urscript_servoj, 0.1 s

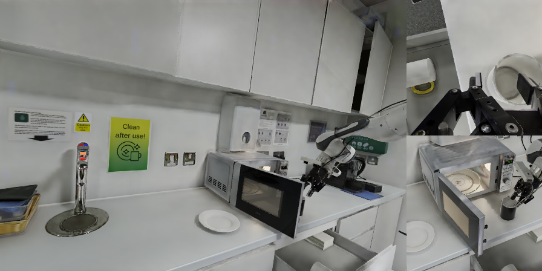R joints 6 -9 -25 -134 32 118 67, 475 -52 129, 11 50 -86, 97 -23 -1, 51. Camera -116 964 474, 86 -51 -9, -50 -86 11
servoj([0.1016, -0.1496, -0.4405, -2.3330, 0.5577, 2.0581, 1.1743])
rq_move(108)

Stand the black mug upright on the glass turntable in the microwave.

servoj([0.0429, -0.0655, -0.6090, -2.3946, 0.9666, 1.9339, 0.8753])
rq_move(1)
